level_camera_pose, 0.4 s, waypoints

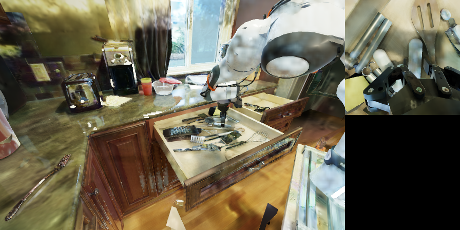R 330 477 739, 15 99 1, -36 6 -93, 41. Camera 336, -1 48 88, 100 3 0
R582619435515599501464506407041

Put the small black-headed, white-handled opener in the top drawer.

R582621435515599501464507407002
